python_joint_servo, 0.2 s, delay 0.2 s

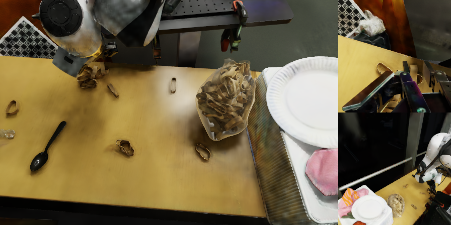R joints 7 61 -35 -111 22 135 -49, 362 -304 62, -51 -10 -85, -17 99 -1, 26. Camera 853 -121 596, -46 4 -89, 8 100 1
arm.servo_j([0.117, 1.063, -0.612, -1.931, 0.382, 2.363, -0.853])
arm.gripper.move(0.026)

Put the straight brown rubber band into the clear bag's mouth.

arm.servo_j([0.085, 1.086, -0.575, -1.948, 0.413, 2.428, -0.878])
